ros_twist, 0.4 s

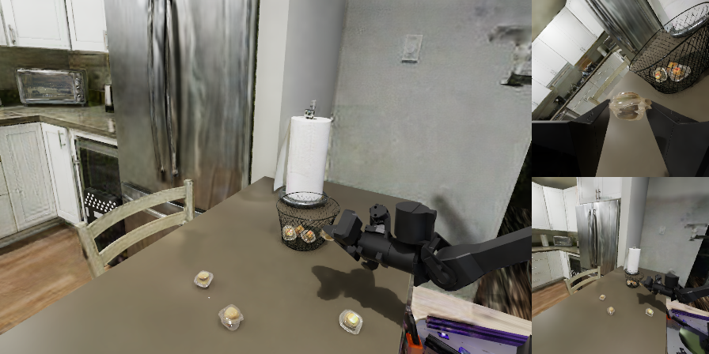R 405 -100 131, 95 -28 -15, -30 -65 -69, 38. Camera 249 542 496, 43 -83 -35, -88 -48 6

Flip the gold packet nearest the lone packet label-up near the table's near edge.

twist: {linear: {x: -0.057, y: -0.073, z: -0.115}, angular: {x: -0.82, y: 0.25, z: -0.24}}
gripper: {position: 0.035}
